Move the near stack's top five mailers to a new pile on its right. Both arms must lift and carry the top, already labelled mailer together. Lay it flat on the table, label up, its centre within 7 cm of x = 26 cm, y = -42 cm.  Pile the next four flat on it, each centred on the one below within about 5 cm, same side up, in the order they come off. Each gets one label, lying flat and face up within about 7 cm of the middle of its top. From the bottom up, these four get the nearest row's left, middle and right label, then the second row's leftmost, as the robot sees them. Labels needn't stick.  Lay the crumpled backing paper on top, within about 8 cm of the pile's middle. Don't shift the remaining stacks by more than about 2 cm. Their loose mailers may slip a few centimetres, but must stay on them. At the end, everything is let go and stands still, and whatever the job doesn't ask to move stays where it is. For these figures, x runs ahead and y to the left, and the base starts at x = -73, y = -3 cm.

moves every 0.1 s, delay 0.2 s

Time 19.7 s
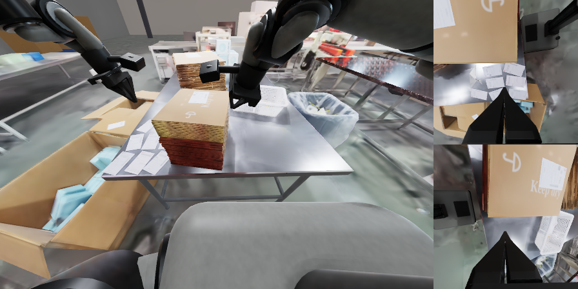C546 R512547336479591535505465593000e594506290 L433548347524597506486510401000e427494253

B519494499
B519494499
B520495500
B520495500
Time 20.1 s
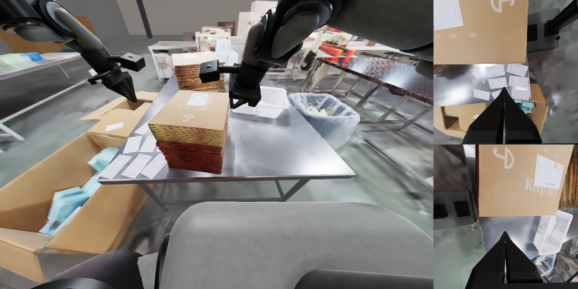C546 R515550333479591536505465593000e597508286 L435550344525597506485510402000e429496250

B520495499
B519495500
B519495500
B519495500
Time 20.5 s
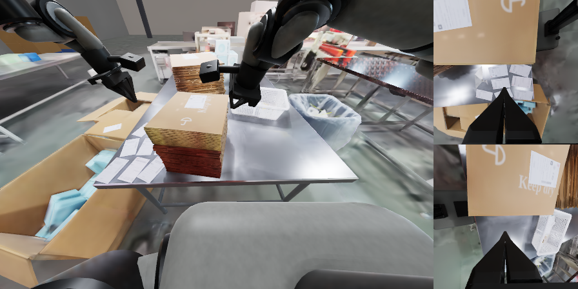C546 R510549335479591536505465593000e592507288 L430549346525597506485510402000e425495252

B519495500
B519495499
B519495499
B519495500
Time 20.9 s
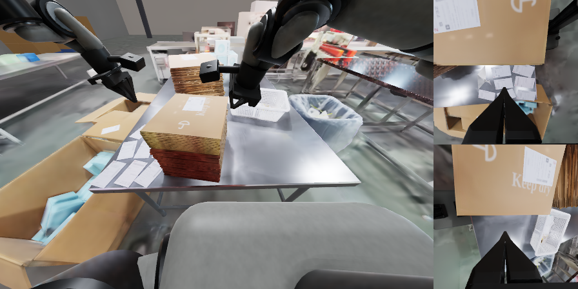C546 R515545334479591536505465593000e597503287 L436545345525597506485510402000e430491251

B519495500
B519494500
B519494499
B514495499
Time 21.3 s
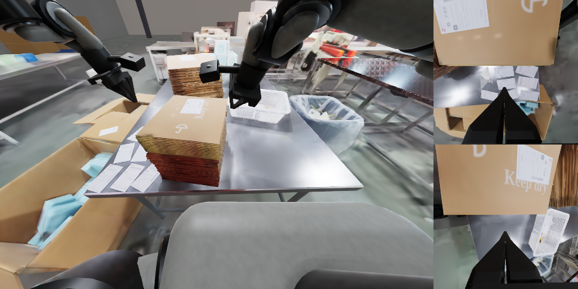C546 R509547336479591536506465593000e591506289 L430548348525597506485510402000e423494254

B509497500
B505498500
hold
hold
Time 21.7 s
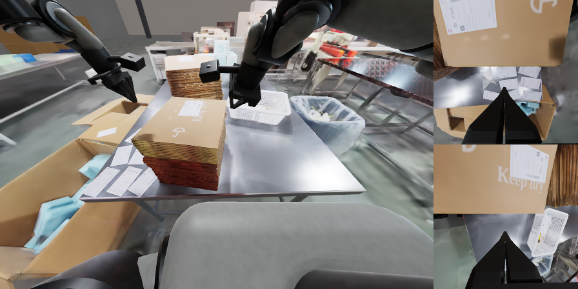C546 R512549333479591536505465593000e594507286 L433550344525597506485510402000e427495250

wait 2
R499508506 L504508506
R498518511500501500500 L508517511
R498525514 L511523514
R497526513e495502504 L510526512
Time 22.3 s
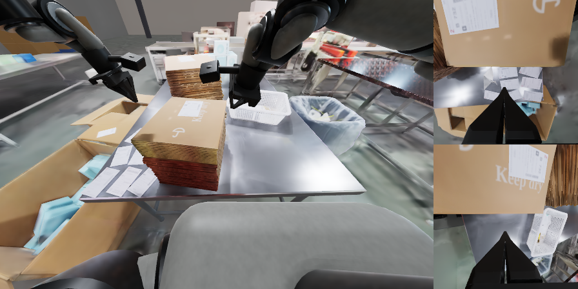C546 R512550334479591536505464593000e594508286 L434550345525597507486511402000e427496251

R497523512500501500500e495497501 L508525510
R498519510 L508524509
R496512506 L505520505
R496513501 L502517501
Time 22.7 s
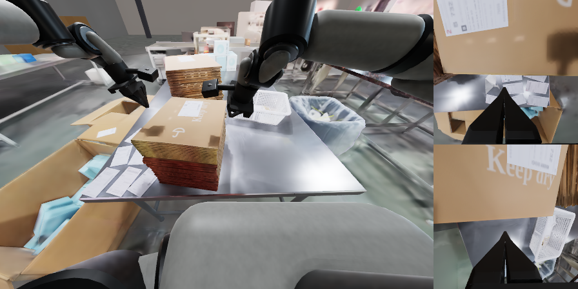C546 R512561339480591536507465593000e593511288 L437559350525597507485511402000e427497256

R498513501e497495498 L500514499
R498512501e497491497 L501514499
R497504501 L504510498
R493497503 L506506498
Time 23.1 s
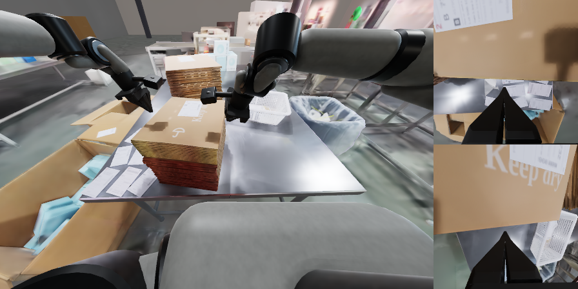C546 R511566340479591536507465593000e592512290 L438564351524597507486511402000e427498258

R491499501 L509502499
R490498502e490490502 L510502498
R491499502e489488500 L511501498
R491497502 L510499499
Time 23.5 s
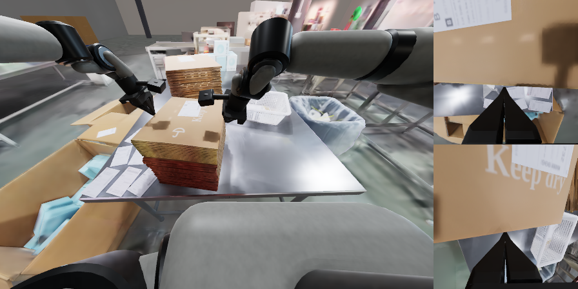C546 R509567340480591536507465593000e590511290 L440567350524597506486510401000e427498258

R490494500 L510496499
R488490499 L514492497
R485483497e488484498 L516484496
R482476496e487479495 L518480494500503499500
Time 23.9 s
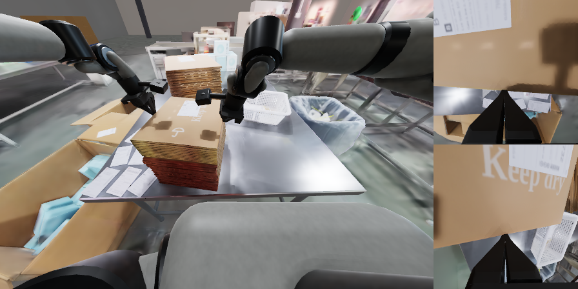C546 R507567341481591536508465593000e587509291 L441567350523597507488510401000e428498257

R481474494502497502500 L520478492500504498500
R480476491501496502500 L522478491500504497500
R481483492500495502500 L522486493499505497500
R482490493500495503500e493491498 L523493497499505496500
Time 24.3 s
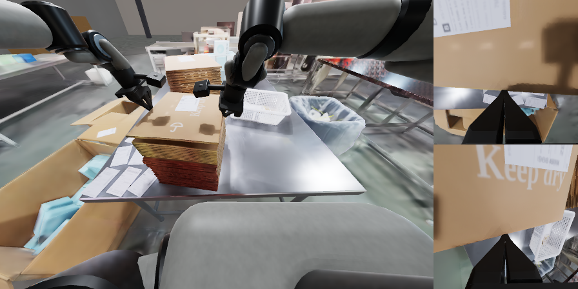C546 R507562341484592537510465593000e584503289 L440561348520598508490510401000e428496254

R482494494500495503500 L524498498499506496500
R482494495501495503500 L524498499499506496500
R482493496501495503500 L524497499500506496500
R482494496501495503500 L524497499500506496500
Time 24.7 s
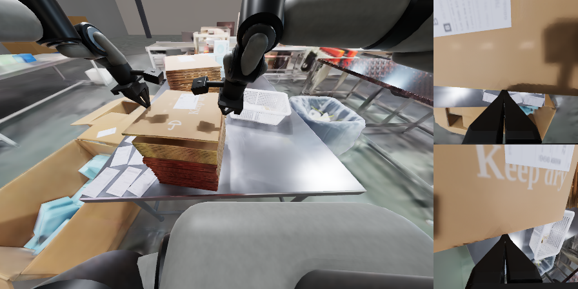C546 R507559340484592536510465593000e583501288 L440558347520598508491510401000e428495252

R483494496501495503500 L524497499500506496500
R482495495501495503500 L524498498499506496500
R482495495501495503500 L524498498499506496500
R493495496501495503500 L535498498500505496500
R504495498501494503500 L545497498500504496500
R522494500501492503500 L563497497500503496500
R532492501501491503500 L573496497500503497500
R542492501501492502500 L583496495500504497500
